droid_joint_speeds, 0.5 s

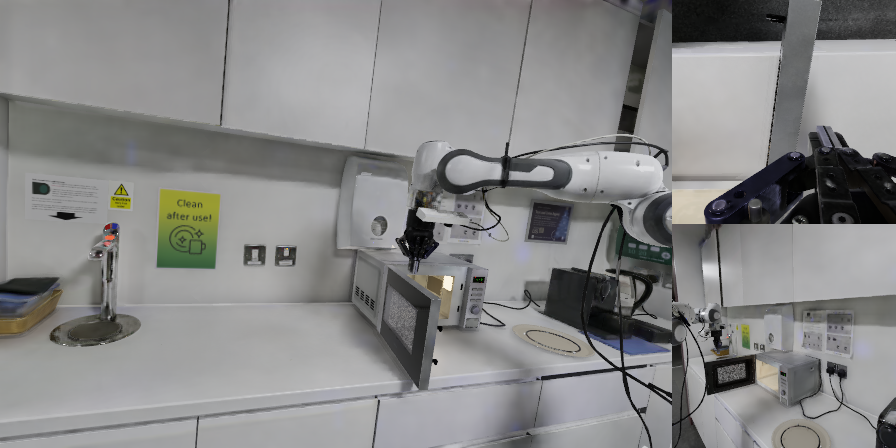R joints 20 10 13 -83 -2 95 45, 527 328 301, 3 1 -100, 21 98 1, 0. Camera -113 967 491, 86 -51 -10, -50 -86 11

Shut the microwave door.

[0.00, -0.04, -0.01, -0.30, 0.01, 0.25, 0.00, 1.00]
